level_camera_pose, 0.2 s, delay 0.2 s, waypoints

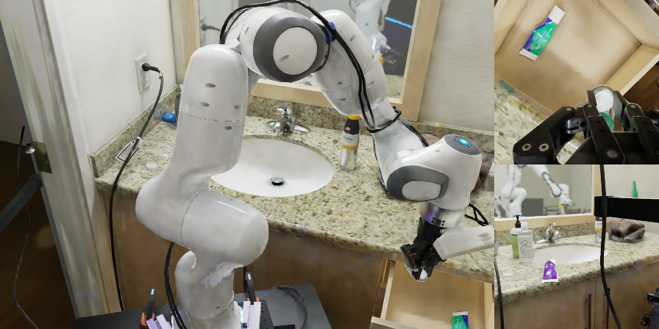R 394 821 829, -3 100 2, -95 -2 -30, 26. Camera 845, 0 54 84, 100 0 0
R599705457497600502405498470026

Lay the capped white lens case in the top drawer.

R609722449500600500400500508000
